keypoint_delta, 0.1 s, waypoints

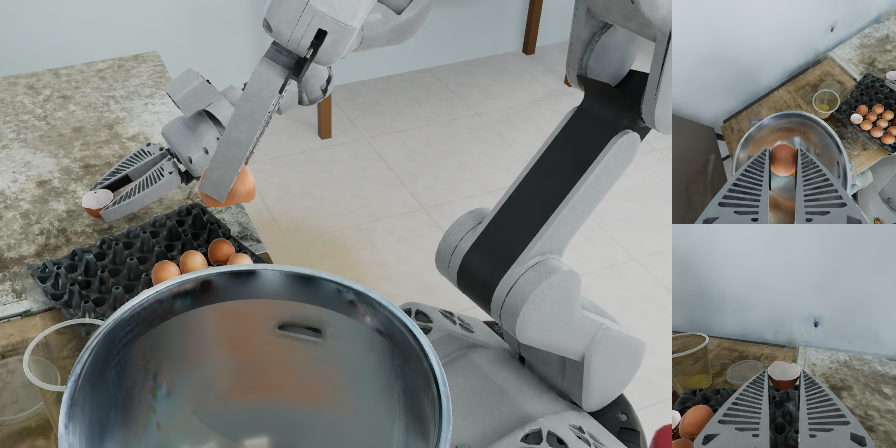R -313 647 898, -80 35 -49, -53 -4 85, 39. L -80 331 501, -47 88 -12, 15 21 97, 34. Base. Camera 805, 0 61 79, 100 0 0

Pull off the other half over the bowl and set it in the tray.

R497531498498497504503497496 L500500501498499494500501503 B500500500
